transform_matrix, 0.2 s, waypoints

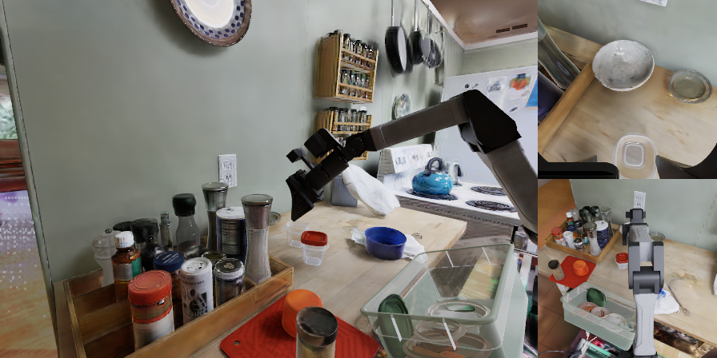R 502 255 104, 64 32 -70, 45 -89 0, 74. Camera 60 764 336, 74 -65 -19, -66 -75 1
matrix: 0.621 0.453 0.640 0.502 0.317 -0.891 0.324 0.255 0.717 0.001 -0.697 0.104; gripper: 0.074

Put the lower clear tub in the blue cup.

matrix: 0.653 0.413 0.635 0.513 0.298 -0.911 0.285 0.246 0.696 0.003 -0.718 0.094; gripper: 0.073
